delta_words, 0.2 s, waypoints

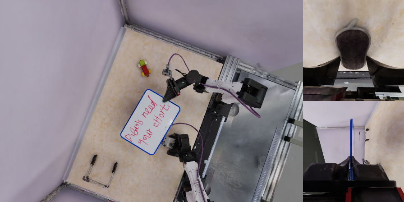R 70 885 44, -89 1 -45, 2 100 -1, 5. L 182 1110 -241, -23 97 9, 35 0 94, 87. Camera 1126, 0 100 4, 100 0 0

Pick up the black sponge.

R right 1 close 5 L left 2 down 3 near 3 tipnear 1 close 6
